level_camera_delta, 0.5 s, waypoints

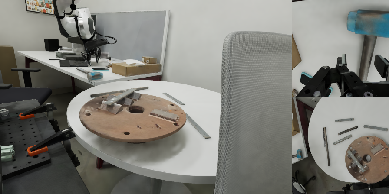R -346 193 1142, 9 94 32, -72 28 -63, 48. Camera 298, 3 34 94, 100 -9 0

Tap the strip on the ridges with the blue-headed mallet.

R476570515498502500499
